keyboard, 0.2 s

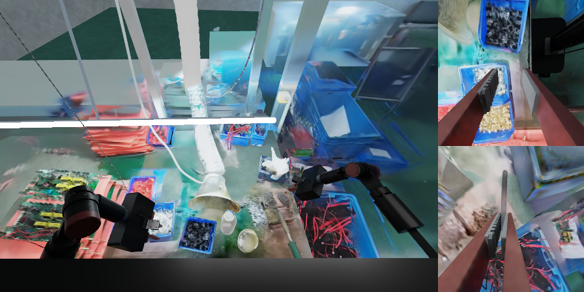R 337 767 376, -36 90 22, 53 1 85, 5. L -211 647 159, 31 95 -1, -3 1 -100, 30. Base. Camera 817, 0 77 64, 100 0 0

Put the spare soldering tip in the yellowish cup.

R> a5 r7 s5 k4 e3 j1 x5
